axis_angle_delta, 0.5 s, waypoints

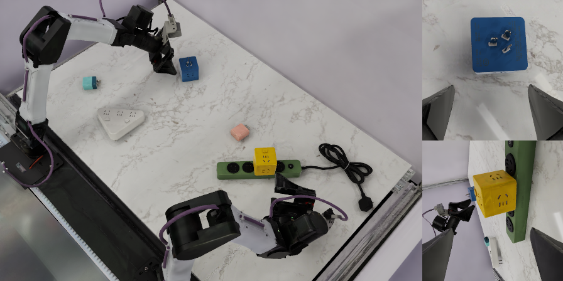R 379 -333 106, 78 54 -33, -26 -20 -95, 86. L 515 246 68, 64 -48 -59, -58 -81 3, 81. Camera -149 -602 1175, 40 40 -83, 71 -70 0

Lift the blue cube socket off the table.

right position: 0.0 0.0 0.0; rotation: 0.85 -0.16 0.50 0.1; gripper: 8.6
left position: 1.8 -2.5 0.2; rotation: 0.71 0.69 0.16 23.9; gripper: 8.2
